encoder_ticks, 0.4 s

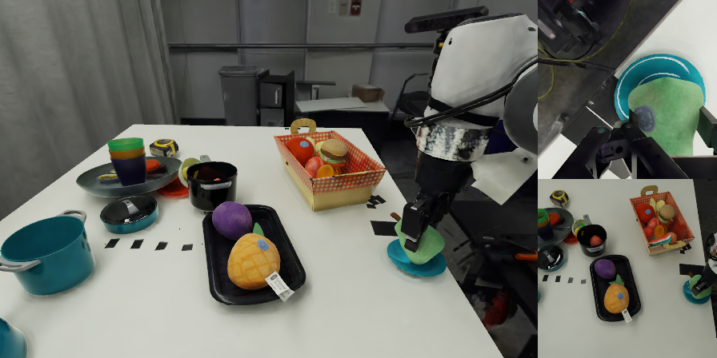R joints -1 9 -11 -164 15 174 20, 332 -97 50, 0 0 -100, 72 69 0, 55. Camera 566 340 399, 7 -87 -48, -100 -8 0
2036,2146,1920,183,2220,4023,2270,55

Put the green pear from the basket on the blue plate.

2039,2141,1918,179,2218,4023,2274,21
